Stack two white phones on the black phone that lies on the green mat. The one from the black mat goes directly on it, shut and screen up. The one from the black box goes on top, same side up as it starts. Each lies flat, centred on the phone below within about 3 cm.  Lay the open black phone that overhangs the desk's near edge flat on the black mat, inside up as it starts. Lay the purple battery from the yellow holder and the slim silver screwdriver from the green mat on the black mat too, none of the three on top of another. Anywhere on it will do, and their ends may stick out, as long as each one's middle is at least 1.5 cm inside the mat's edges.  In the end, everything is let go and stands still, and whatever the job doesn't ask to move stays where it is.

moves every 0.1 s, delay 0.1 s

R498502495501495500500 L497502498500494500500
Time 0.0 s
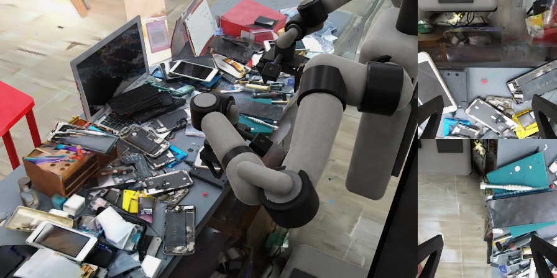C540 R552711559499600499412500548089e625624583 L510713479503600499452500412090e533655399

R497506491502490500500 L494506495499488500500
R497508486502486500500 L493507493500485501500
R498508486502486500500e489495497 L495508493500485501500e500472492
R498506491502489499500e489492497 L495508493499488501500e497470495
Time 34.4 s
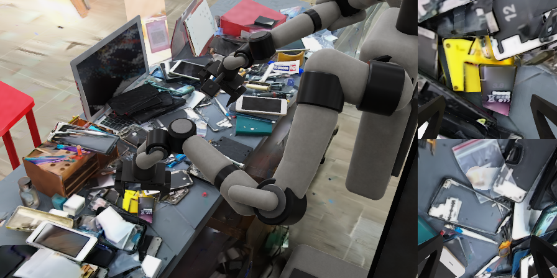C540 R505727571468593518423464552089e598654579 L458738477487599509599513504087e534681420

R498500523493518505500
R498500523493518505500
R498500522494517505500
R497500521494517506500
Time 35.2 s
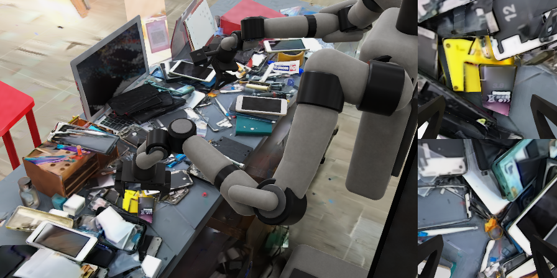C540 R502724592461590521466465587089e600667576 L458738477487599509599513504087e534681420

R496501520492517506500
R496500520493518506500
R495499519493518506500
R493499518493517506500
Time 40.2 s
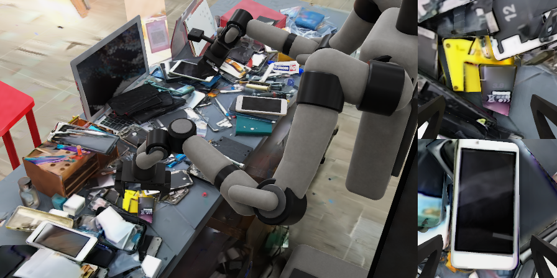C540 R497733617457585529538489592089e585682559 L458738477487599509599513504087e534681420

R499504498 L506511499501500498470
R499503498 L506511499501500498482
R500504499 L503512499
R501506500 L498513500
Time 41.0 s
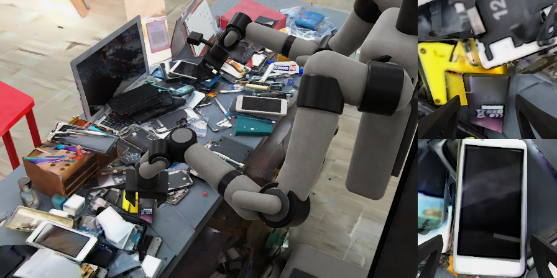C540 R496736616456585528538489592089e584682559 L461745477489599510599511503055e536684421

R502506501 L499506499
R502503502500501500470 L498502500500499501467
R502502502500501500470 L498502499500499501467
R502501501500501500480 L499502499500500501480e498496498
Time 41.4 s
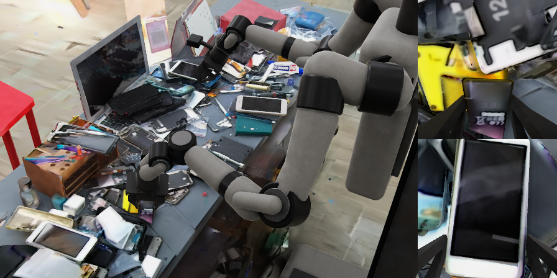C540 R496738616456585528538489592080e584682558 L460747477489599510599511503043e536685422

R502501502500501500480 L499502498500500501481e497496498
R502502502500501500480 L499501497499499500481
R502501502 L499502498499499500481
R503495501 L501496499
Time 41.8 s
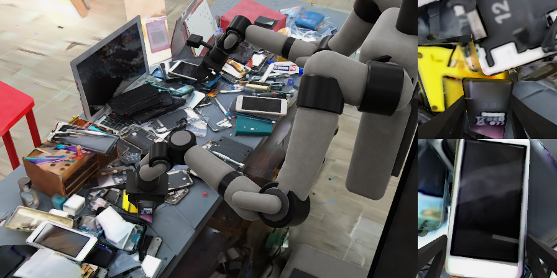C540 R496738616456585528538489592080e584683558 L460747477488599511599511504043e536684422

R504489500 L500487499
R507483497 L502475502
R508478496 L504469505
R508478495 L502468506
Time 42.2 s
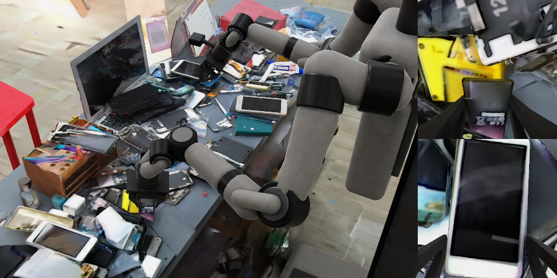C540 R498735615457586528539490592080e586684558 L461743476489599510599510505043e535682420

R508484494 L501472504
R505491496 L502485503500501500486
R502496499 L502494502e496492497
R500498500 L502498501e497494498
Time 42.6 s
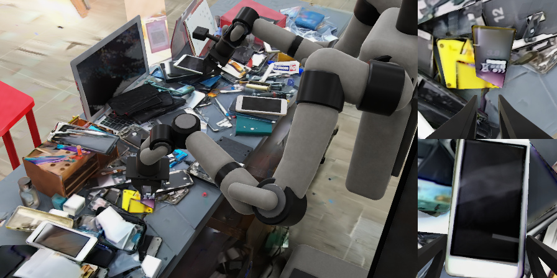C540 R501730613457586528539490592080e589686558 L462735477489599510599511505021e533679418

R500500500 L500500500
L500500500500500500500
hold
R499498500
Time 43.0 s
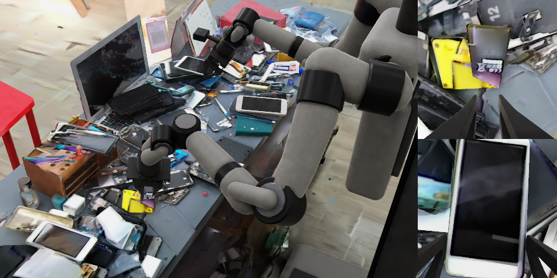C540 R501731613457586528539490592080e589686558 L462735477489599510599510504022e533678418

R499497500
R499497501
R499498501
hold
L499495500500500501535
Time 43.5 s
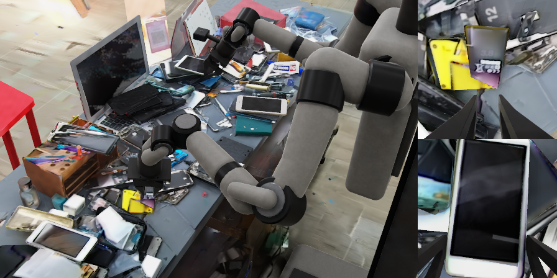C540 R501730613457586528539489592080e590686559 L463736478490599510599510504022e533678418

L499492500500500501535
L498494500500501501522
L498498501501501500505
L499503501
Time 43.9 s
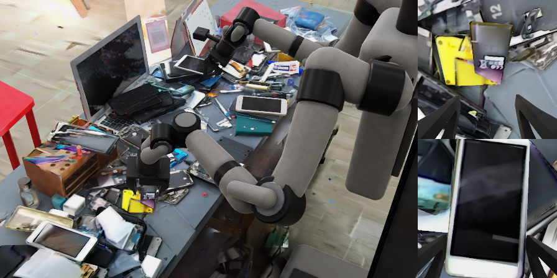C540 R501730613457586528539489592080e590686559 L462734477489599510599511504056e532677417

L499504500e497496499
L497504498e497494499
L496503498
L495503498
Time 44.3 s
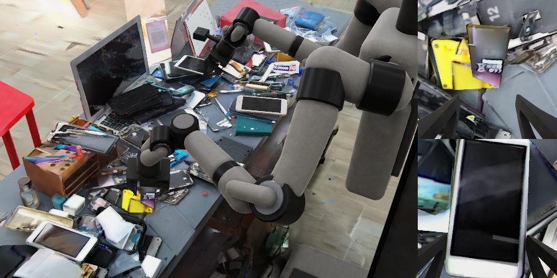C540 R501730613457586528539489592080e590686559 L462736477490599511599510504056e532676417

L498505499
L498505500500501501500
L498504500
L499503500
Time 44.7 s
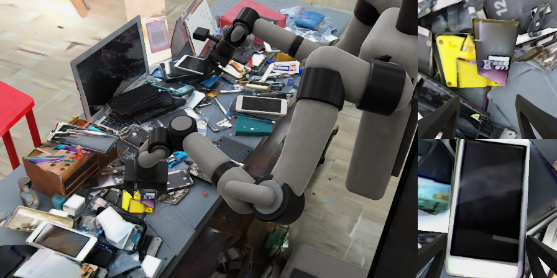C540 R501730613457586528539489592080e590686559 L460736476488599510599511504056e532676417

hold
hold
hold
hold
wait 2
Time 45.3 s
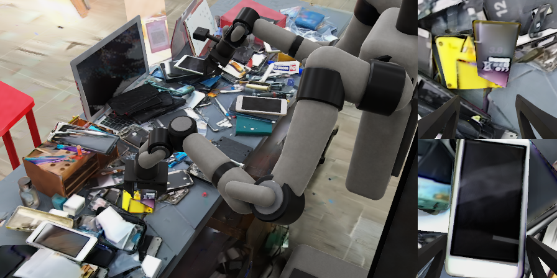C540 R501730613457586528539489592080e590686559 L461737476488599510599511503056e532676417

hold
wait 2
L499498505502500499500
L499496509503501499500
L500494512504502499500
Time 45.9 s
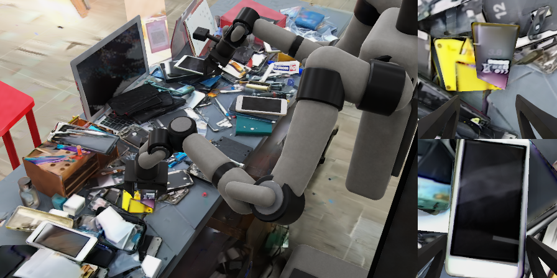C540 R501730613457586528539489592080e590686559 L461737477489599510599511503056e532676417

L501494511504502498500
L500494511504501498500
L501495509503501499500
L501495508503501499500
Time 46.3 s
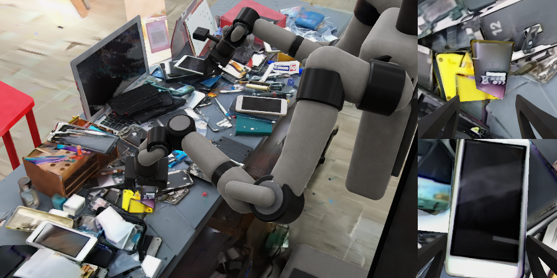C540 R501730613457586528539489592080e590686559 L461737481490598515600509502056e532677419

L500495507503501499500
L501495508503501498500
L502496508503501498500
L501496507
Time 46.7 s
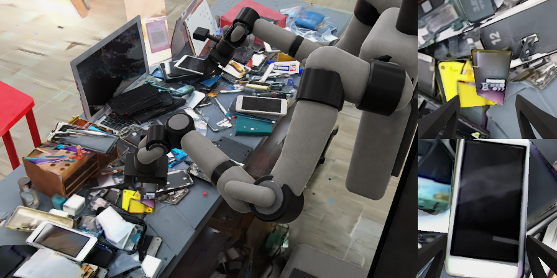C540 R501730613457586528539489592080e590686559 L461736483492598519600508501056e532678419

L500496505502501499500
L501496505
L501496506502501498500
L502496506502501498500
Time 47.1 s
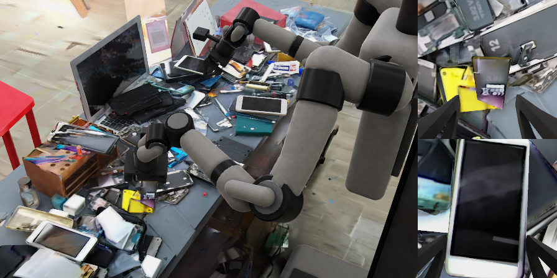C540 R501730613457586528539489592080e590686559 L461735485492597521600508500056e532678420

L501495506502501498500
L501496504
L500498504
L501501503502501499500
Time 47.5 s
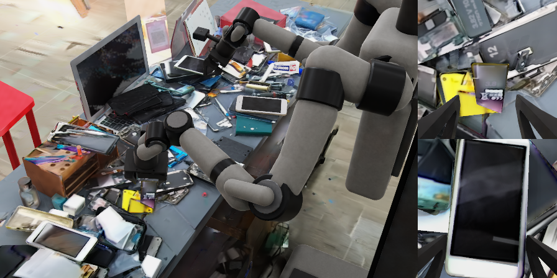C540 R501730613457586528539489592080e590686559 L461734487493597523600507499056e531678421

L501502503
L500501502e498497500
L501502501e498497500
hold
